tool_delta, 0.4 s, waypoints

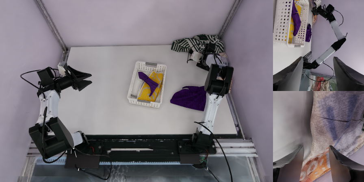R 494 930 732, 28 83 48, 40 -56 72, 39. L -266 697 480, 75 21 63, 21 -97 8, 50. Camera 953, -2 87 50, 100 3 0

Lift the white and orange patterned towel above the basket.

R497487516501499501501 L500500500500500500501
